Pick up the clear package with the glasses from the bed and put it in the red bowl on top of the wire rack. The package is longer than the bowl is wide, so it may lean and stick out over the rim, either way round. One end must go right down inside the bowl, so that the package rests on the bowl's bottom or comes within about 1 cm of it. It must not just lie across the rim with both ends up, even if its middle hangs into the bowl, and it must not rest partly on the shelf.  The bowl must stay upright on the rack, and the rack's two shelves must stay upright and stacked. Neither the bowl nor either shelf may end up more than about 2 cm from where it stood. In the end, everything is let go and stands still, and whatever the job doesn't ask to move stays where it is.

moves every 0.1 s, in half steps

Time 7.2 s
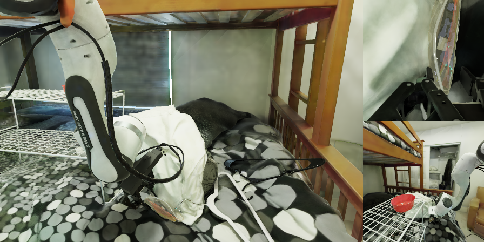C517 R473626424544587525446547430043e430476355

R500502496
R500502496500500502460
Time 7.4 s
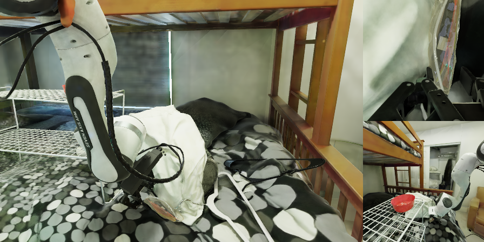C517 R473626424544587525446547430043e430476355

R501502494500500502460
R501502494500500502460
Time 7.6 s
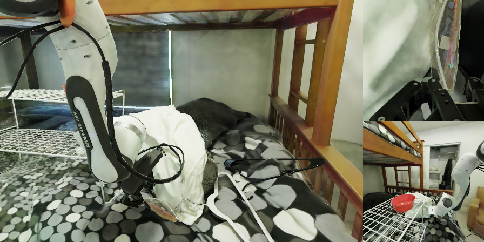C517 R473626424543587525446547430030e430476355

R500502496500500500470
R498502496500500500475
